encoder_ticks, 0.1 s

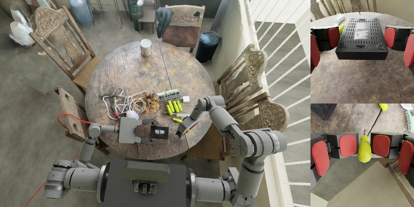R joints 48 95 101 82 -4 57 -29, 351 -225 146, -1 0 -100, 68 -73 -1, 2. L joints -84 -93 110 -119 -54 79 73, 346 -28 70, 10 -92 -38, -96 1 -28, 74. Camera 28 -24 1317, 40 2 -91, 8 -100 1
2593,3132,3202,2978,2001,2695,1714,2,1092,989,3296,693,1432,2950,2877,74

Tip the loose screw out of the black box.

2620,3171,3143,2992,2092,2698,1931,0,1093,1004,3284,699,1425,2986,2756,62
